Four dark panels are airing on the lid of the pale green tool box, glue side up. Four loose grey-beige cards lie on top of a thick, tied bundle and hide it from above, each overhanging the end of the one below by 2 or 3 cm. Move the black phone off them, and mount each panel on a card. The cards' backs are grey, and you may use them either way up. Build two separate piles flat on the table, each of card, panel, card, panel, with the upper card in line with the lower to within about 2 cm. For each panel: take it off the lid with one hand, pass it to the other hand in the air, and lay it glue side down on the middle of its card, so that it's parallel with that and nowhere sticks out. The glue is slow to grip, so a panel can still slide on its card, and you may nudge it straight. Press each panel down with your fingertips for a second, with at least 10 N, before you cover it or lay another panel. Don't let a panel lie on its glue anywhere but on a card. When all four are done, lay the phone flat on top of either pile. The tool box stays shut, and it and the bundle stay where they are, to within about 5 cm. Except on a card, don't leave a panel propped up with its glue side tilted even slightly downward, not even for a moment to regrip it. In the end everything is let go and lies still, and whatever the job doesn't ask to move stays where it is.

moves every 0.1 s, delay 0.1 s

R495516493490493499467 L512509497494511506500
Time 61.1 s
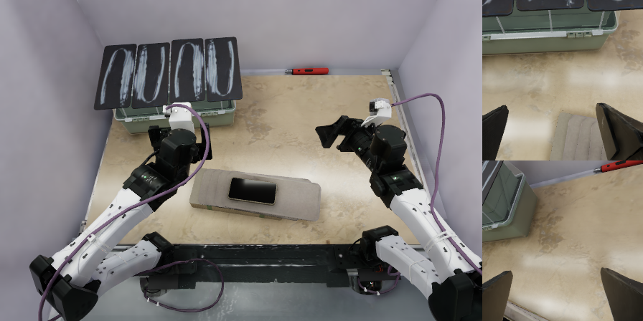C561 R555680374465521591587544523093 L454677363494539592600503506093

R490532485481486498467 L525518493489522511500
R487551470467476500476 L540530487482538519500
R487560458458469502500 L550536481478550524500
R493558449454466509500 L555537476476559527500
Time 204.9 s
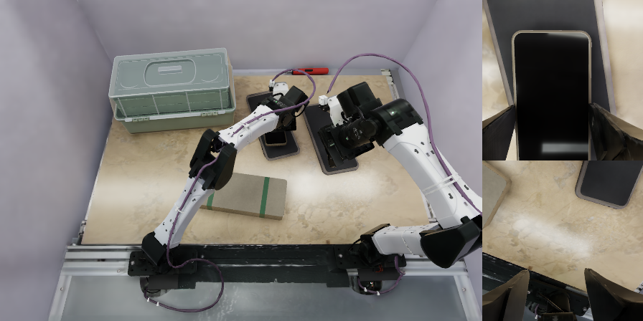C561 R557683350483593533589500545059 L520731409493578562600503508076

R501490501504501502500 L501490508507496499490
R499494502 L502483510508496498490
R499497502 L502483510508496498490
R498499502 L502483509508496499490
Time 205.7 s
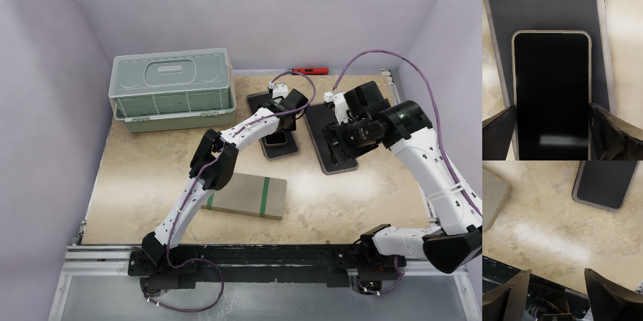C561 R557680350482591538590500544059 L520732411490575566599502512076

L501490502
L502491501
L502491501
L502492501
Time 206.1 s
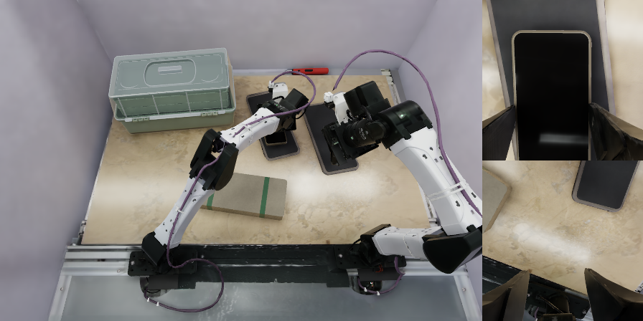C561 R557680350482591538590500544059 L520731411490574566599502512076

L501493500
L500496499
L499498498
L499498498
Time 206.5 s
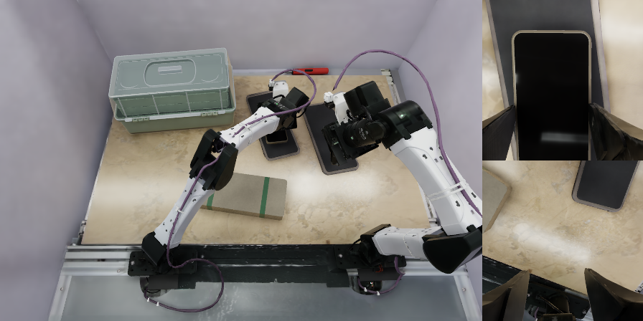C561 R557680350482591538590500544059 L520730412491574567599501512076

L499498498
L500498499
L500498499
hold
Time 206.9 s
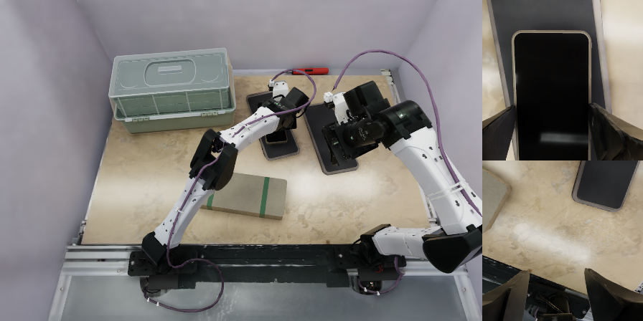C561 R557680350482591538590500544059 L520730412490574567599502512076

hold
hold
hold
L500503499
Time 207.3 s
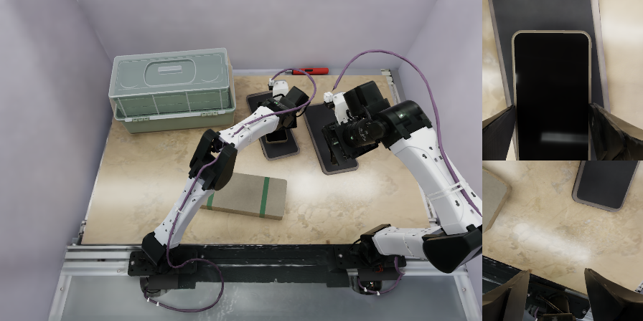C561 R557680350482591538590500544059 L520728412491574567599501512076

L500503499
L500503499
L500509499
L501515499
L501519499
L501522499
L502521500
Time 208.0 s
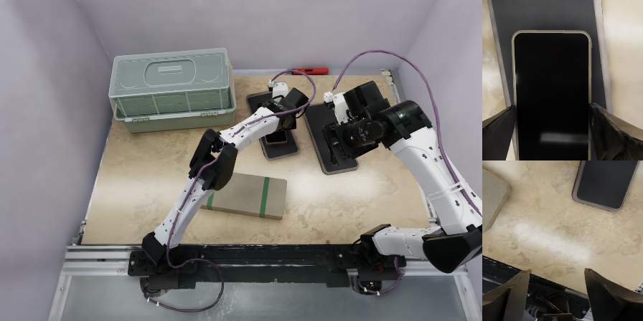C561 R557680350482591538590500544059 L520730411490574567599502512076

L502521501
L502517501
L502515501
L501514500
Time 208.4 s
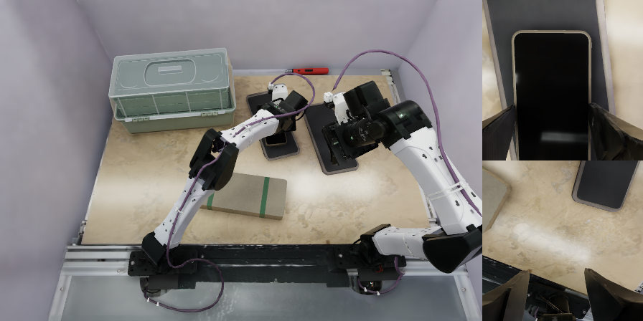C561 R557680350482591538590500544059 L520733412491574567599501512076

L501513500
L501513499
L501513499
L500513499
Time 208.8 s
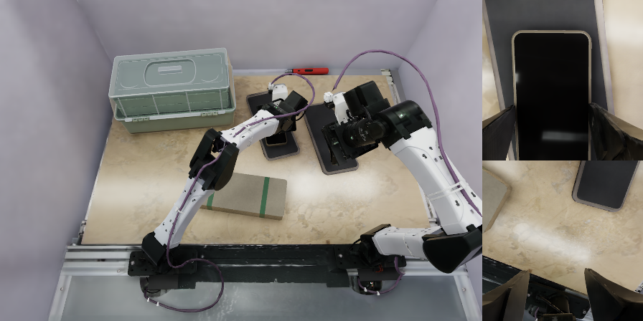C561 R557680350482591538590500544059 L520733412491573568599500512076

L500512499
L500511499
L500510499
L499509499
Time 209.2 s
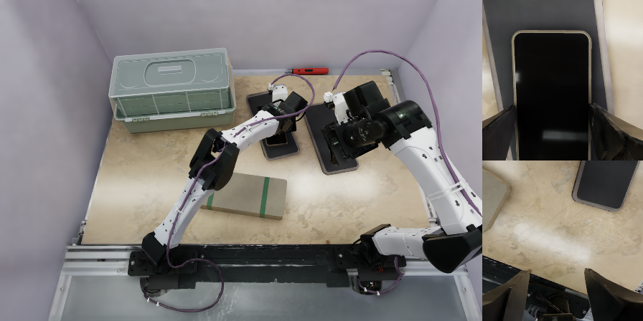C561 R557680350482591538590500544059 L520733412492573568599500512076

L499509498
L499509498
L499507498
L499504499
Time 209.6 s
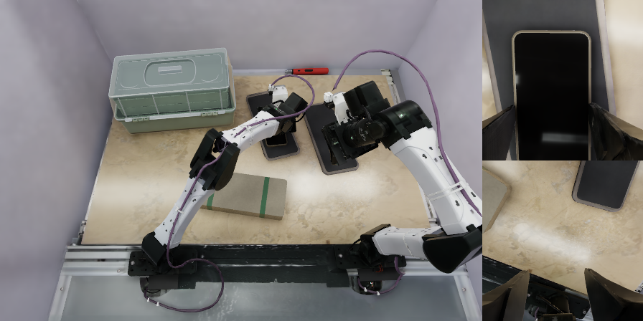C561 R557680350482591538590500544059 L520735412491573567599500512076

L499504499
L499504499
L499504499
L500504499
L499504499
L499503499
L499503499
L499503499
L499503499
L499503499
L499503499499500500518
L499503499499500500518
L500503499499500500517
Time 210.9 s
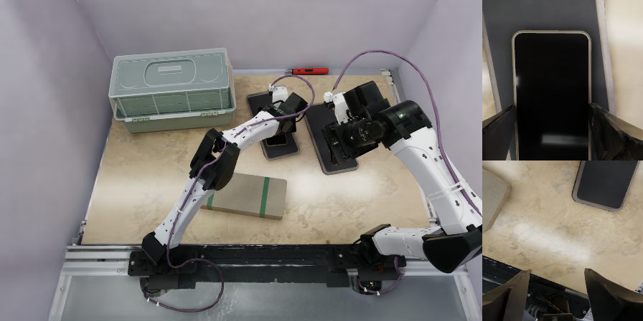C561 R557680350482591538590500544059 L520735412491573567599500512076

hold
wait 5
L500490494
L500481489
L497471482
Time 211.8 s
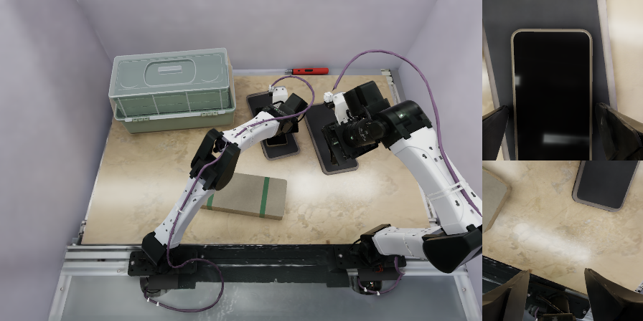C561 R557680350482591538590500544059 L520736412491574567599500513092

L494460475
L489448467
L486437466
L483431470504499497500
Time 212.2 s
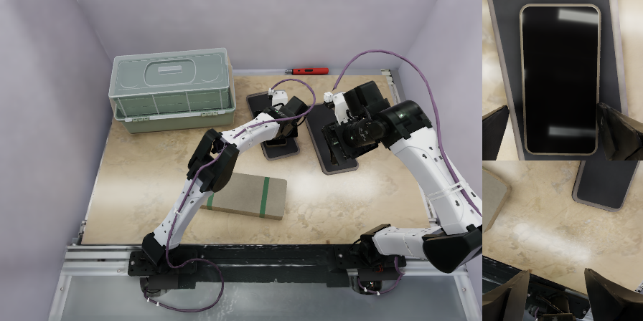C561 R557680350482591538590500544059 L518733404490576564599504511092

L481432474505499497500
L483440480506498497500
L485451481505499498500
L489464487504498499500
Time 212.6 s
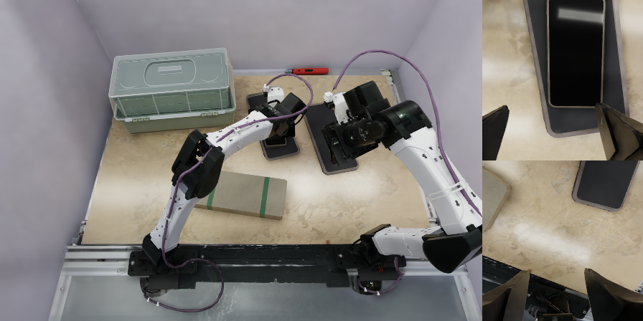C561 R557680350482591538590500544059 L514719396491576564599502510092

L492472493504498499500
L495476499505498498500
L496477500505498498500
L496477501505498498500
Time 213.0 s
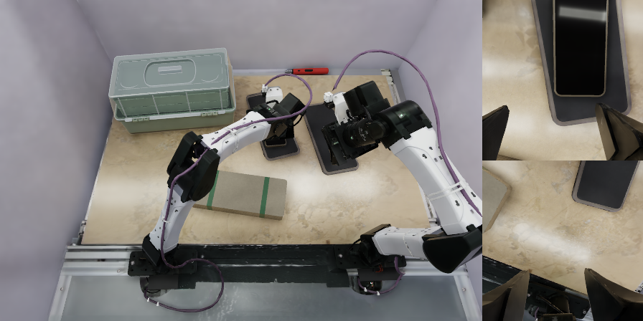C561 R557680350482591538590500544059 L513717393491577564599503510092

L497474502506498498500
L497475502505498498500
L497481502505498499500
L498491501
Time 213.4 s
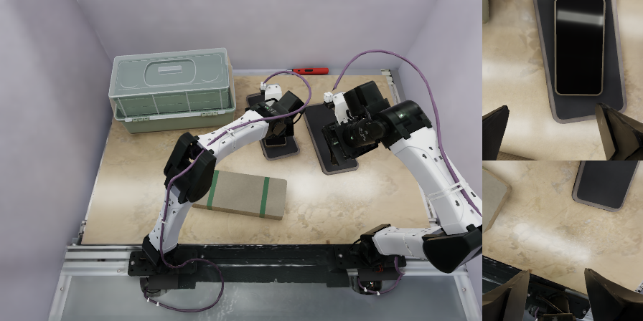C561 R557680350482591538590500544059 L512712394492575566599500511092

hold
L500505500
L500505500
L500506500
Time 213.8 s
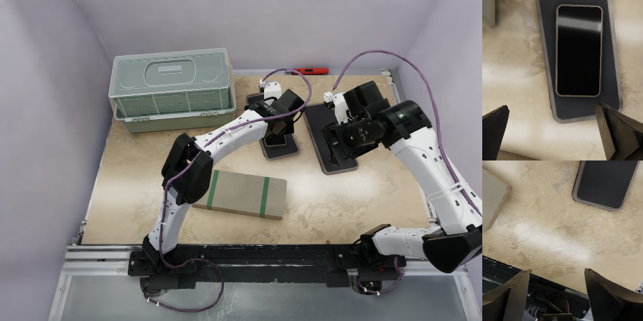C561 R557680350482591538590500544059 L512710394492573568599500512092

L500506500
L500505500
L500505500
L500505500
L500505500
L500505500
L500505500
L500505500
L500505500
L500504500
L500503500
hold
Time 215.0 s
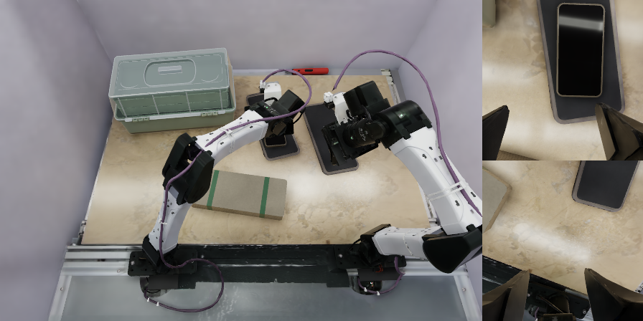C561 R557680350482591538590500544059 L512711394491573568599501512092

hold
hold
hold
hold
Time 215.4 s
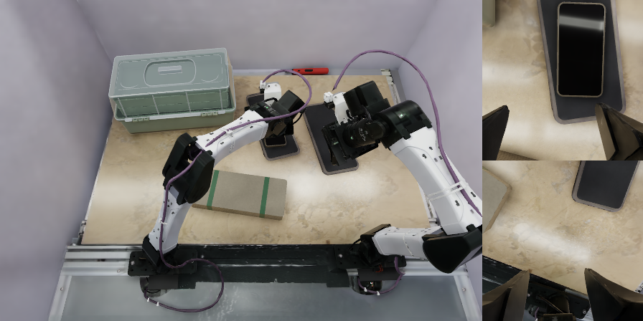C561 R557680350482591538590500544059 L512711394491573567599501512092

done
